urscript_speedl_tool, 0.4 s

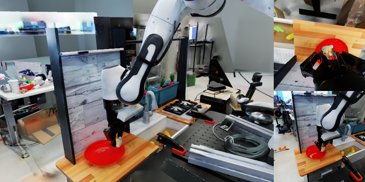R -90 464 706, 3 100 -1, -53 1 -85, 39. Camera 635, 0 30 95, 100 0 0

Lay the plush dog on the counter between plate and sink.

speedl(in_tool([0.047, -0.104, 0.022, -0.01, -0.01, 0.12]), a=5)
rq_move(255)
